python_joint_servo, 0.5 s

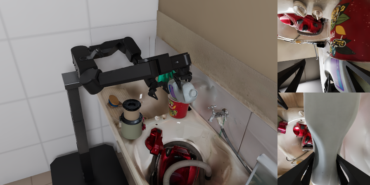R joints -118 36 128 -54 -86 77 64, 533 -351 556, 9 -14 -99, 99 -4 10, 51. L joints -89 -179 63 81 -88 -2 -2, 461 -225 422, 22 -88 -41, 97 21 8, 99. Camera -212 -1445 1393, 31 76 -56, 93 -38 0
right.servo_j([-2.065, 0.632, 2.234, -0.936, -1.503, 1.336, 1.126])
right.gripper.move(0.051)
left.servo_j([-1.549, -3.130, 1.097, 1.406, -1.534, -0.042, -0.033])
left.gripper.move(0.099)

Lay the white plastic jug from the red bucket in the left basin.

right.servo_j([-2.127, 0.614, 2.292, -0.815, -1.739, 1.496, 1.226])
right.gripper.move(0.011)
left.servo_j([-1.554, -3.127, 1.099, 1.389, -1.530, -0.032, -0.029])
